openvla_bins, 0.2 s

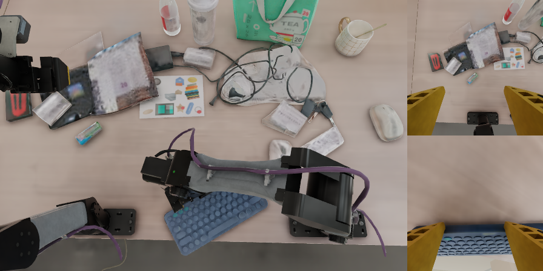R -20 158 720, 7 37 93, 87 -47 12, 93. L -336 -120 517, 2 -17 99, 100 -1 -2, 93. Camera 752, -2 -32 -95

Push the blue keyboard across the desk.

128 131 127 129 127 126 255 128 128 128 128 128 128 255
